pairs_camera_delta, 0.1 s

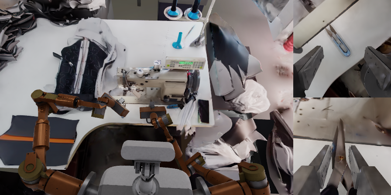R 31 60 1287, -5 -28 96, 100 -4 4, 19. L -156 61 1196, 19 18 97, 76 60 -26, 46. Camera 1235, 2 -42 -91

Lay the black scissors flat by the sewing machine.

R: position x=-5 y=-6 z=-3 rotation rx=-0.2 ry=+3.8 rz=+8.2 grip=-17 | L: position x=-2 y=+5 z=+3 rotation rx=-0.2 ry=+0.0 rz=+0.1 grip=+1
